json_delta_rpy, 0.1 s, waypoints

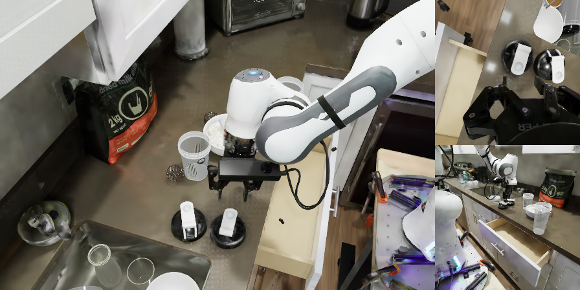R 542 182 89, 4 20 -98, 92 38 11, 62. Camera 402 688 836, 23 -65 -72, -94 -33 0

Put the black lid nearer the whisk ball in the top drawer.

{"arm": {"position": {"x": 30.1, "y": 24.6, "z": 5.5}, "rotation": {"roll": 0.8, "pitch": 2.3, "yaw": -3.1}, "grip": 0.70}}
